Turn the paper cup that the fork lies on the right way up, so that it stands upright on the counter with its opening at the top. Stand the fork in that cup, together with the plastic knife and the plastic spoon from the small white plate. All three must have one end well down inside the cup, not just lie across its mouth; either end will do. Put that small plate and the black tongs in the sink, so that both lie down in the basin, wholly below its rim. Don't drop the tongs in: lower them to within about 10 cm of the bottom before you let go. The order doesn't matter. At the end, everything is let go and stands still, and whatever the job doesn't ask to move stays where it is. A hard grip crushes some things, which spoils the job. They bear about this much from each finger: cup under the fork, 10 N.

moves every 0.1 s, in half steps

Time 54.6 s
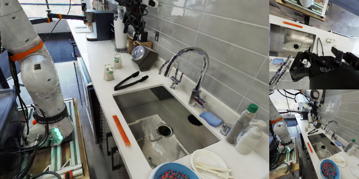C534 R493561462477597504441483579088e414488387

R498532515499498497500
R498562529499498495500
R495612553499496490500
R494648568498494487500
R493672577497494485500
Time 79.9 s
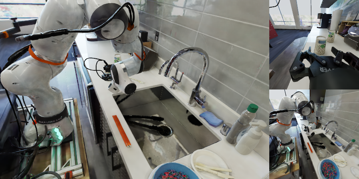C534 R460633498456522587590500545088e473515386

R519490515503506502500
R518492513
R514496508
R509500505
R502502504
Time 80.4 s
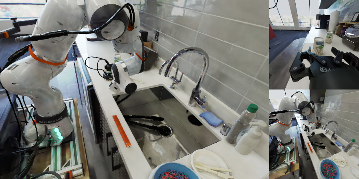C534 R462632500458521589591500542088e474515385

hold
hold
hold
hold
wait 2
R490502522
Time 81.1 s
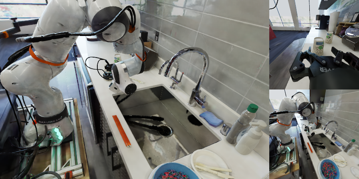C534 R462632500459520589591500542088e475517385

R480500544
R467504569
R459510585
R465514570
R467518569
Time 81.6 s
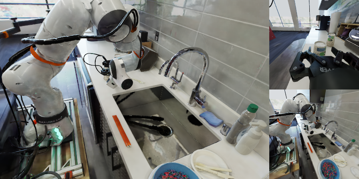C534 R456631512458519589591500542088e476519391

R473518567
R483518550
R485522542
R486524536
R492530526
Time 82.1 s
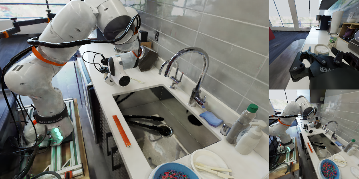C534 R452632520458519589591500542088e478522397

R496534516
R500540509497500498482
R502542504497500498482
R503544502497500498484
R502546501497500498493
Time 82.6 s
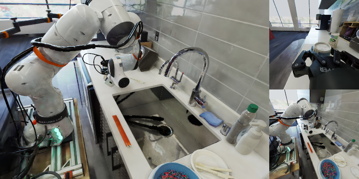C534 R452636522459519589591500542070e480526398

R501544503
R499542502
R499538502
R499538502
R499538502
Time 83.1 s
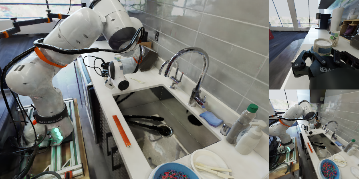C534 R452640522459518589591500541070e482530400

R499532502495496497500
R497528501495496497500
R498526499495496497500
R497524498495496497500
R498522496495496497500
R498522496495496497500
R498522496497496498500
R498522496497496498500
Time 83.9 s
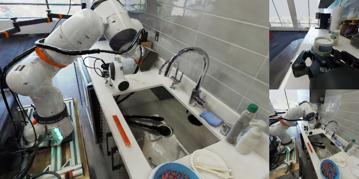C534 R452641522459519589591500541070e482531400

R498522496
R498520496
R499518495
R499518495
R499518495
R503484490500496491500
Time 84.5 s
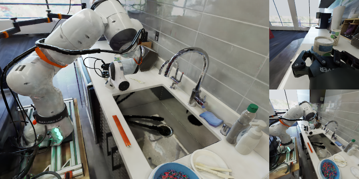C534 R452642522459519589591500542070e482530401

R509452489505496482500
R520414481515494465500
R526378475523492451500
R527388465530488439500
R522412453534486429500
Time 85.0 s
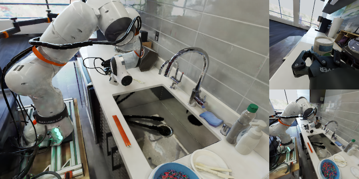C534 R458630522460519590585471544070e478523398

R518444448536486424500
R514460448539484423500
R514468451542484423500
R519472451544484424500
R521472455544484424500
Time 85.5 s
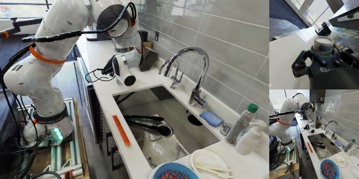C534 R464626516461517591555425537070e473516394

R521472455543484421500
R522474457543484421500
R521474459543486421500
R521478459543486421500
R522480462543486421500
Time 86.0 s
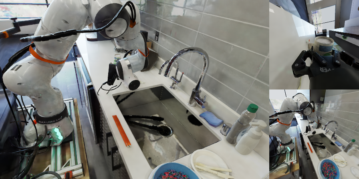C534 R470625511461513591507402517070e474516392

R524482463543488421500
R525484464546488420500
R526486467546490420500
R526490467546490420500
R527496469547492421500
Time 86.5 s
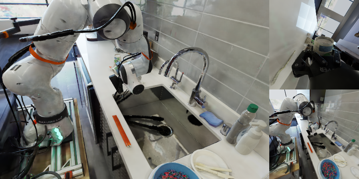C534 R475627505461511592455411492070e475517389

R526498471549492422500
R526502471549492422500
R527504474549492422500
R528504475551492423500
R528502475551492423500
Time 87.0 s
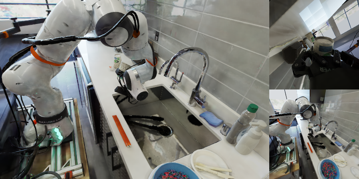C534 R481630500461508592419449470070e479522387

R527500476548494428500
R525498477546494432500
R519494483539494448500
R512488486531496462500
R507484492522496478500
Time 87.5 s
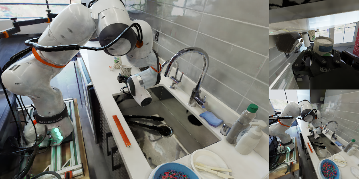C534 R485634497460504592409487461070e482527384

R501480494516498488500e506510478
R499478495512498495500e503506479
R498476496511498497500
R498476496510498499500
R498476499510498499500
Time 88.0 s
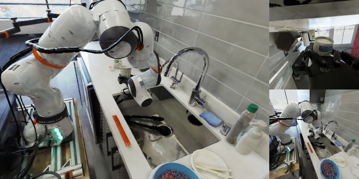C534 R485634496460503592409492460070e483528383

R498478499507498500500
R498484499
R498492499
R497496498
hold
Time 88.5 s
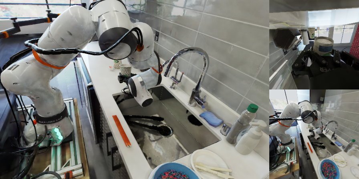C534 R485631496459500591409493459070e483529381

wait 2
R498514499
R498528499
R498550499
R503572499
R506578501e535572490
R509578505e534576489
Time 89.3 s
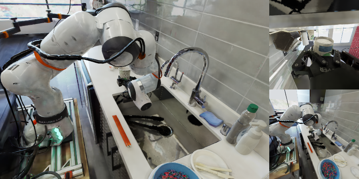C534 R484638495458499591409493459070e486534380

R509564508
R513548510
R514532508
R512522507e507520492
R511516504495502497518e504510493
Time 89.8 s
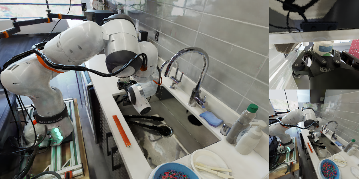C534 R484643495459498591409493459071e489542379

R510512503495502497518
R510512503495502497517
R507514504495502497508
R504512505
R502508504
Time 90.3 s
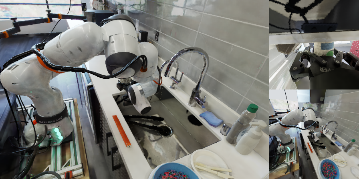C534 R485645496460500591409493460088e489542378

R501504503
hold
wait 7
R509496480
R518490460
R533482427
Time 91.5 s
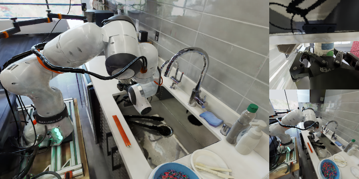C534 R486645494460501592408494460088e489542376

R542474398e480472431
R534454397488496493500e458422444
R520436408474492485500
R494412439454486471500
R469400462436482459500
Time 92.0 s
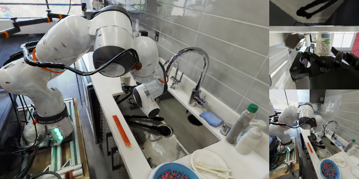C534 R496638480461511592408500461088e482531369

R455400481421476448500e306250613
R451404486414476444500e269264638
R466420495413476439500
R481436501415476435500
R499450527422472435500
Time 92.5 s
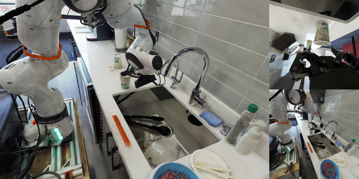C534 R491622485460561568418511443088e455500386

R511460550430468437500
R525474577438466439500
R539486596448468445500
R537496576465480464500
R540516576466486467500
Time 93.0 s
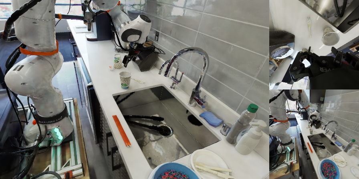C534 R493617500480593531441514421088e444496400

R546534572461488464500
R546554577451496456460
R535566580447502451460
R527582566445514448460
R529592551442522444460
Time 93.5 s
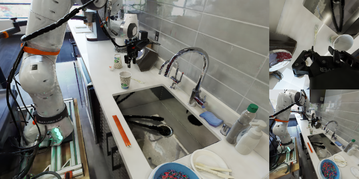C534 R498627513510599501448506415063e450506416

R532592537445526443465
R536588530448528442474
R535566523460524454483
R535548520470522464492
R533522510483516477500
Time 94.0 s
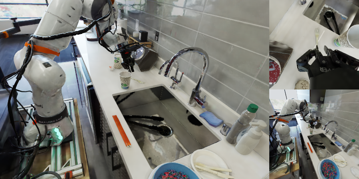C534 R499642518536589473441499419032e449520436

R533504503490514485500
R528492495494510490500
R523488492495510493500
R517488491495508493500
R512492491497508494500
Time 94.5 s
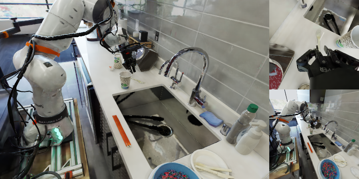C534 R502643518538587470439500421032e449523439

R508496493496506495500
R505498496
hold
hold
hold
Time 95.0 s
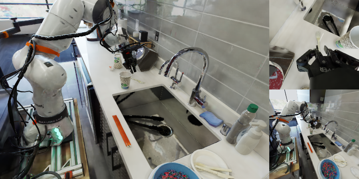C534 R503642518539586468437500422032e449524440

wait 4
R502512497
R507526492502498501500
R511544488502496501500
R514554487502494501500
R509550492504494500500
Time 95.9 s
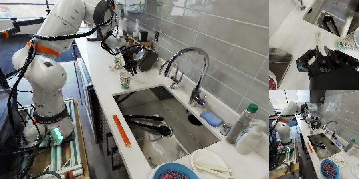C534 R505647516540585467438499422032e450526441

R506542494506496501500
R502534497506496501500
R501528498506496501500
R500528500506498501500
R498522499506498501500
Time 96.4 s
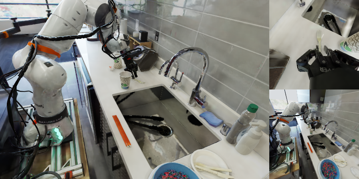C534 R506652515540585467438499421032e451528442

R497522501506498501500
R499522502506498501500
R499520502506498501500
R499522502505498503500
R501522503505498503500
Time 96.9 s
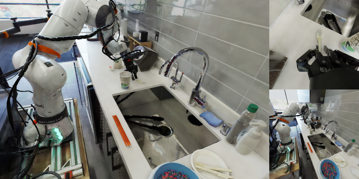C534 R506655514540585467438498421032e452529442

R500520504506498501500
R501518505506498501500
R500514507506498501500
R499514506506498501500
R499514506506498501500
R499514506506498501500
R499514506506498501468
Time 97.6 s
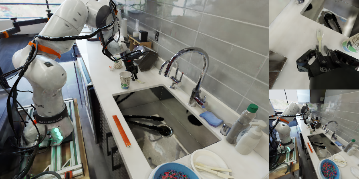C534 R506656515541585467438499421031e452530442

R498512503505498503468
R496512500503498502470
R495514497502498504479
R494514494501500503488
R494514494501500503491
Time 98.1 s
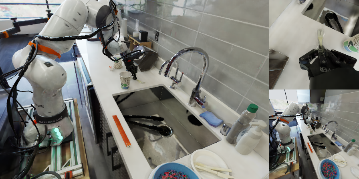C534 R506656516541586469439501421010e452529442

R494514494501500503491
R494514494501500503491
R494514494
R494514494
R494514494
R494514494
R494514494
R494514494
R494514494
R494514494
R494514494
R494514494
R494514494
R494514494
R493468492505502503491
R492424491508504502491
R488366481525510501491
R479314472538518499491
R471284458547524499491
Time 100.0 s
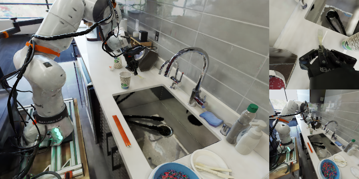C534 R507643518540589479435512425010e450520435

R462274441551526499491
R454302428552528509491
R446334416553526516491
R442382407556526532491
R442414404557522542491
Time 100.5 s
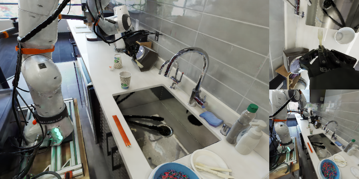C534 R502611512528596509420528447010e438498413

R445442411551514543491
R456458424541510533491
R455466433538506531491
R456472447531504522491
R453470450535504527491
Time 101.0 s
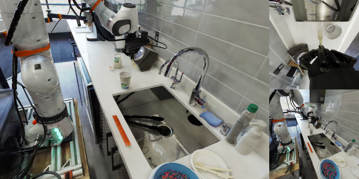C534 R497606502506594535409519464010e427491400

R458472460531502522491
R456464452542504531491
R451460449547504538491
R444454445555504545491
R449452457547502534491
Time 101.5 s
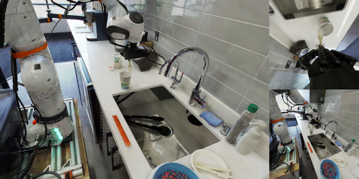C534 R493604493490581558403505477010e421489395

R455454470539498525491
R459460491525494512491
R462466501518492505491
R467468509512492502491
R470470508512490500491
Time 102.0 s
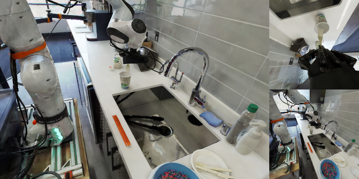C534 R491602489486574566402499480010e419489392

R472472509510490499491
R473472507510490499491
R476476505507492500491
R483484502505496499491
R491492500
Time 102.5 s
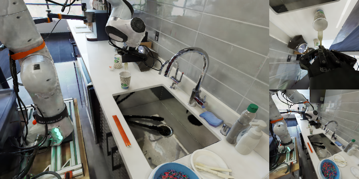C534 R488598491484571569403501476010e417488391

hold
R500504500
R503504502
R503504502
R503504502
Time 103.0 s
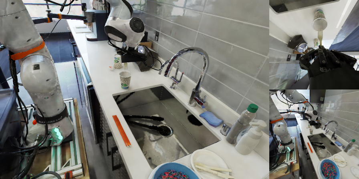C534 R487598490484571569403501476010e416488390

R503504502
R503504502
R502504504
R502504504
R502502504
R503500502
R505500503
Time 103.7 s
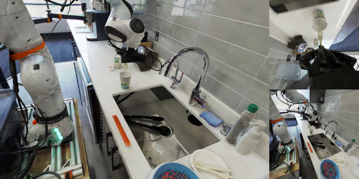C534 R487599490483571569403501476010e416488390

R505498503
R505498503
R503498502
hold
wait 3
R502518501
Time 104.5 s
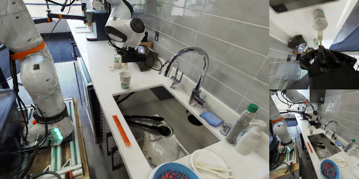C534 R488598490484571569403501476010e417488391

R502536504
R504562505
R507582504
R505594503
R506598501
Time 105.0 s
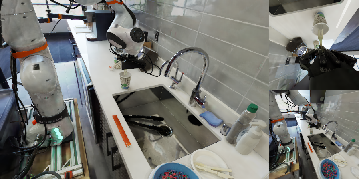C534 R487609491483570570403500476010e424490395

R508596502
R510594503
R510586503
R510578503
R508558502
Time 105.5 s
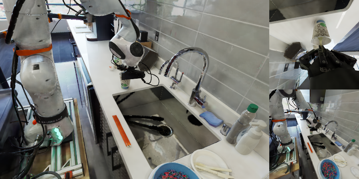C534 R487625491482570570403500475010e435493401

R508542502
R508524502
R506512501
R505504499497502498517
R504502498495502497517
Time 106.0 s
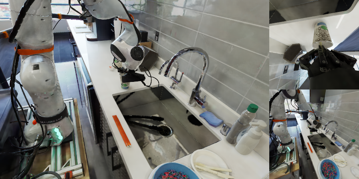C534 R488629491482569570403500475014e439495403

R504502498495502497516
R502504497495502497508
R500502496
hold
hold
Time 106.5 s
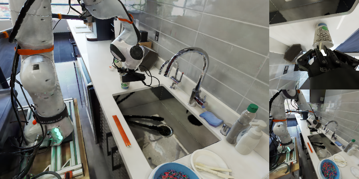C534 R488629491484571569403501476026e439495403

hold
hold
hold
R497500498
hold
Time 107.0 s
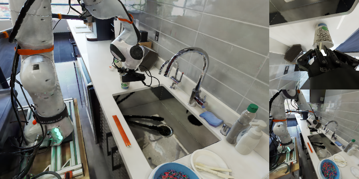C534 R489629491484571569403500477026e438495403

hold
hold
hold
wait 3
R502472488
R506444478
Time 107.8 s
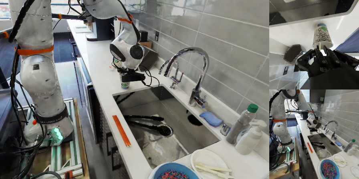C534 R488629491483572568403500476026e437494402

R512406459
R515374442502504501500
R524382405490520506530
R529404373476534509530
R533436346463548513528
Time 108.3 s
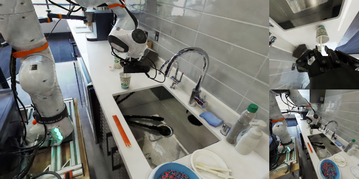C534 R495612477490578562401498487041e422489393

R536458332454558515519
R543474324449564517511
R550482324445568515500
R554488328447570516500
R557492332451568518500e481502505
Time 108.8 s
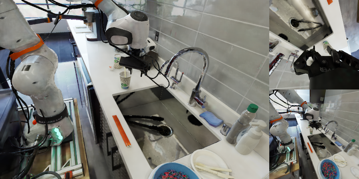C534 R507607445504595532405494530056e408488388

R559498336457568519500e512500507
R569502339461566519500
R579506345469566522500
R591512349475566520500
R604524354482566520500
